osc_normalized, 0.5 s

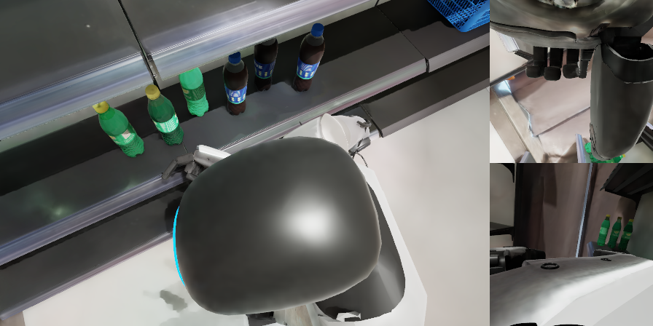R 236 -192 155, 90 43 7, 41 -89 19, 67, tips -47 60 198, -47 144 205, -40 77 130, -64 82 125, -80 90 121. L 310 195 156, 84 -52 -15, 54 81 24, 104, tips 6 43 197, 11 170 209, 21 89 128, 40 92 130, 61 100 128. Camera 114 28 785, -6 -38 -92, -99 14 0

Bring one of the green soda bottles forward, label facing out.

[0.178, -0.221, 0.038, 0.177, 0.046, -0.548, -0.29, 0.000, 0.000, 0.000, 0.000, 0.000, 0.000, 0.000, 0.000, 0.000, 0.000, 0.000, 0.000, 0.000, 0.000, 0.000, 0.000, 0.000, 0.000, 0.000, 0.000, 0.000, -1.00, 0.000, 0.000, 0.000, 0.000, 0.000, 0.000, 0.000, 0.000, 0.000, 0.000, 0.000, 0.000, 0.000, 0.000, 0.000]
